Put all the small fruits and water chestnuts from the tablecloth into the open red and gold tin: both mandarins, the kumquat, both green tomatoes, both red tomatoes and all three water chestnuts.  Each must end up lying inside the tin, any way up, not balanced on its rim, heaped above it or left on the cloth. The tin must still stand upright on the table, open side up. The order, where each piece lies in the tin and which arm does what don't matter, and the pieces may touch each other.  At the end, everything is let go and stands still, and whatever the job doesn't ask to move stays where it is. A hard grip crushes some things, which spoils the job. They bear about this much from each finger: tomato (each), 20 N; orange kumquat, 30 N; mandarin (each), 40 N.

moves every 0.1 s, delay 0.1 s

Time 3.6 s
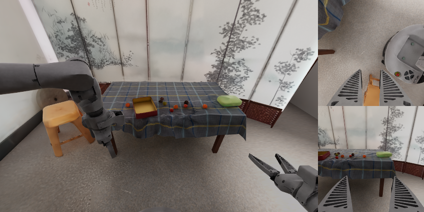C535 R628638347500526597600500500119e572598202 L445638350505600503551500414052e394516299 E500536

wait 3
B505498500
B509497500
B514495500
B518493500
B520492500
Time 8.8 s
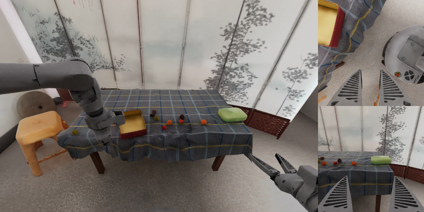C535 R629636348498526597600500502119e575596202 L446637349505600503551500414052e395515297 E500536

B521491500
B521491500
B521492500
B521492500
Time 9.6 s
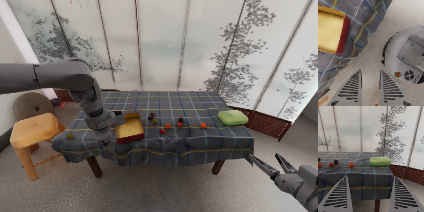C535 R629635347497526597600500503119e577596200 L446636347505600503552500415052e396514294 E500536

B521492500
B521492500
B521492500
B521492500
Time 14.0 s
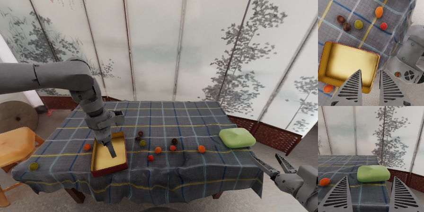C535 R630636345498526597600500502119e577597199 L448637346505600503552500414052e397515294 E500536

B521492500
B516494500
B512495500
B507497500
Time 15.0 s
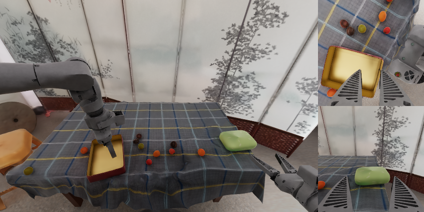C535 R629637347499526597600500502119e575597201 L448638349505600503551500414052e398516299 E500536

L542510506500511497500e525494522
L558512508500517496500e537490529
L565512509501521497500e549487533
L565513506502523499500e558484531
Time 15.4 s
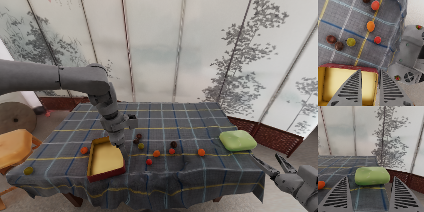C535 R629637347499526597600500502119e575597201 L468644350509600500531497405052e411513308 E500536

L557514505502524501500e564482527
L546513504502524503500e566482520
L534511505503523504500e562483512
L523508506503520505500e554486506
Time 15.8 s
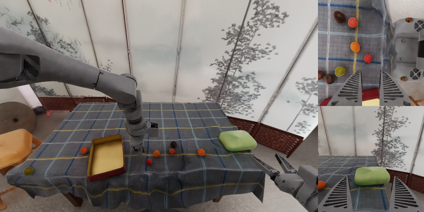C535 R629637347499526597600500502119e575597201 L485652351505600498499498400052e433507317 E500536

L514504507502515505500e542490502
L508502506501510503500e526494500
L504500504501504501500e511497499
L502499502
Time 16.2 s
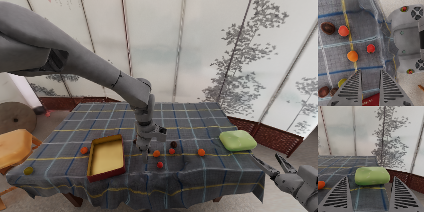C535 R629637347499526597600500502119e575597201 L488653352500600499484499401052e446504318 E500536

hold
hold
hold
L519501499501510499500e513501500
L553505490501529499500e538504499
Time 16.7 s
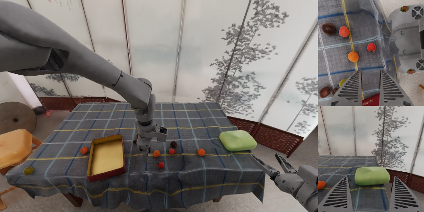C535 R629637347499526597600500502119e575597201 L491653353500600501479501402052e449504318 E500536

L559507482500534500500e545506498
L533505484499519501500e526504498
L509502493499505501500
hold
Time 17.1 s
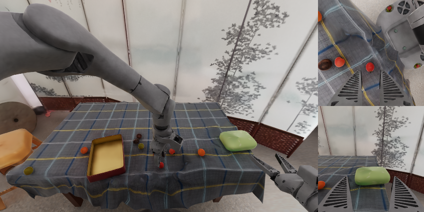C535 R629637347499526597600500502119e575597201 L506655348500600500452500413052e459505318 E500536

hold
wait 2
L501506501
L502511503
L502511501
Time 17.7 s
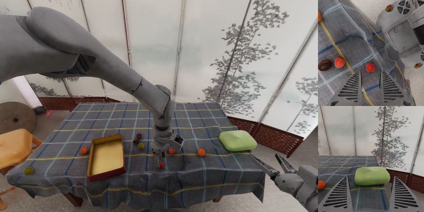C535 R629637347499526597600500502119e575597201 L506657349500600500452500412052e460507318 E500536

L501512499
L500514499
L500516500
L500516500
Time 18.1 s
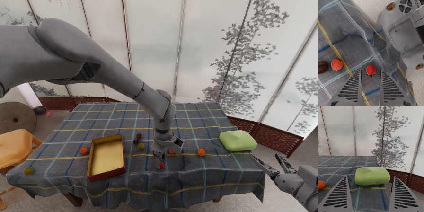C535 R629637347499526597600500502119e575597201 L506662349499600500452500412052e461511319 E500536

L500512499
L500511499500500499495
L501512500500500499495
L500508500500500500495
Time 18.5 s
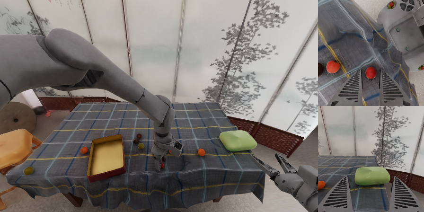C535 R629637347499526597600500502119e575597201 L507667349500600500452500412048e462514320 E500536

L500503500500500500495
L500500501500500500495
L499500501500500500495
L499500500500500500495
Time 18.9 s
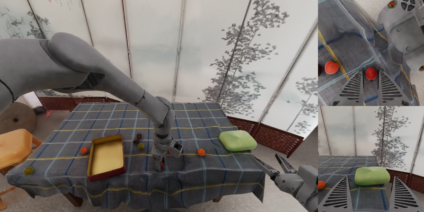C535 R629637347499526597600500502119e575597201 L507667349500600500452500412040e462515320 E500536

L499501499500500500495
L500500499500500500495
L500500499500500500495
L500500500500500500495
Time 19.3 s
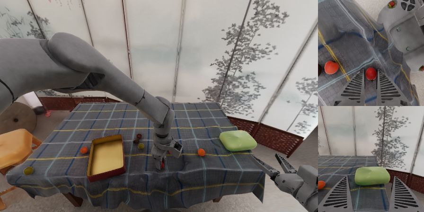C535 R629637347499526597600500502119e575597201 L507667349500600500452500412032e462515320 E500536

L500500500500500500495
L500500500500500500495
L500500500500500500495
L500500500500500500495
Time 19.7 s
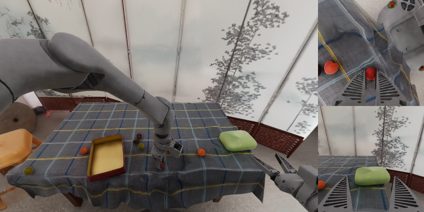C535 R629637347499526597600500502119e575597201 L506667349500600500452500412027e462515320 E500536

L500500500500500500495
L500488500500500500508
L500476500
L492462504
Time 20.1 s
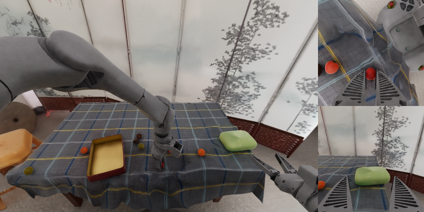C535 R629637347499526597600500502119e575597201 L507664349500600499451500413027e460511319 E500536

L483454508
L474457512
L469464514
L479479510
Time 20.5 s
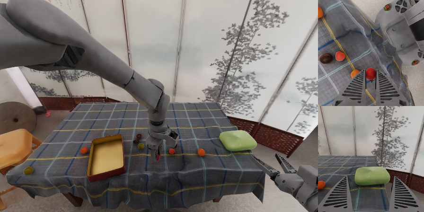C535 R629637347499526597600500502119e575597201 L497648352500600499451499413027e454501317 E500536

L495491505
L500498500
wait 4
L487500511501493500500e491501500
L452503535501474499500e471507502
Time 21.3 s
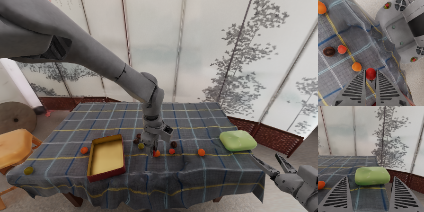C535 R629637347499526597600500502119e575597201 L494646354500600500454500411027e447499316 E500536

L405510554501453498500e449515501
L371516550501443500500e437520497
L369519527499447501500e440521493
L405516506498464501500e459516492
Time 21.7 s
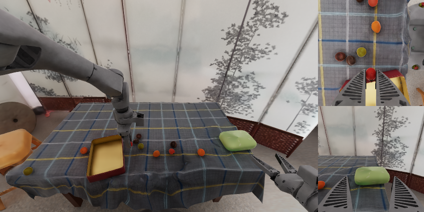C535 R629637347499526597600500502119e575597201 L450652370501600501522500403027e431504315 E500536

L457508500499484501500e482507496
L490502499500495500500
hold
hold
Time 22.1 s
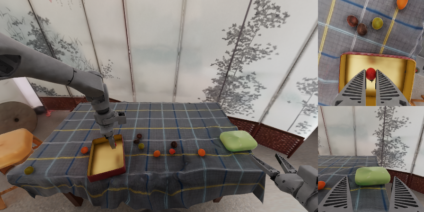C535 R629637347499526597600500502119e575597201 L439653370500600500535500407027e423507314 E500536

hold
hold
L501506502
L502511504
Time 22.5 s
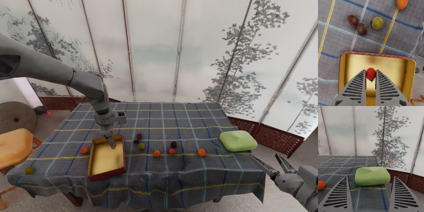C535 R629637347499526597600500502119e575597201 L439654370500600500536500407027e424508314 E500536

L503513504
L503514503
L502515501
L501515500
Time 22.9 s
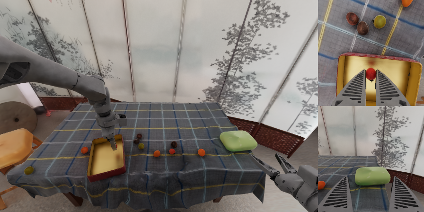C535 R629637347499526597600500502119e575597201 L439660371500600500537500407027e425512316 E500536

L502515501
L502512501
L501510501
L501509501
